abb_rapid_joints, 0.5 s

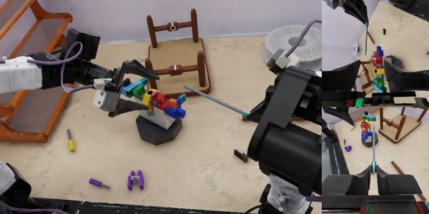R joints -33 75 48 -78 -72 -98, 217 -262 164, 43 85 -31, 86 -49 -14, 15. L joints -35 83 57 -14 53 88, 252 -15 197, -10 -91 -39, -56 38 -74, 77. Camera -250 -196 701, 65 21 -73, 14 -98 -16
T_ROB_R: MoveAbsJ [-32.8,75.3,47.5,-77.7,-71.7,-98.2], vmax, fine, tool0;
T_ROB_R: g_MoveTo 15.2;
T_ROB_L: MoveAbsJ [-35.2,83.0,56.6,-13.8,53.2,88.2], vmax, fine, tool0;
T_ROB_L: g_MoveTo 76.9;

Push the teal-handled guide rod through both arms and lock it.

T_ROB_R: MoveAbsJ [-34.7,77.5,42.6,-74.7,-69.8,-101.7], vmax, fine, tool0;
T_ROB_R: g_MoveTo 0.0;
T_ROB_L: g_MoveTo 77.0;
